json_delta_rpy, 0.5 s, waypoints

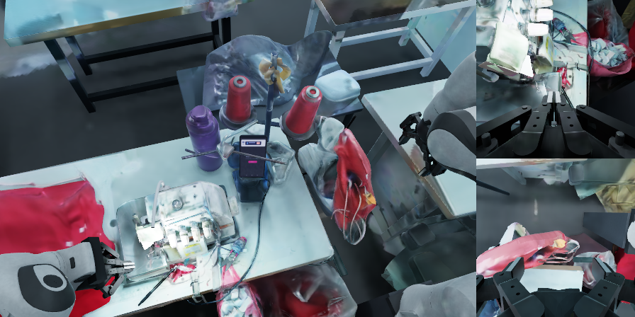R 334 -347 320, 0 -2 -100, -100 -4 0, 85. L 293 393 192, 10 -54 -84, -99 -9 -6, 1. Camera 53 176 1048, 47 -13 -87, -27 -96 0

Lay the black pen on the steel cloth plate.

{"left": {"position": {"x": -30.0, "y": 36.4, "z": -35.1}, "rotation": {"roll": -12.3, "pitch": 1.8, "yaw": 6.6}, "grip": 0.19}}
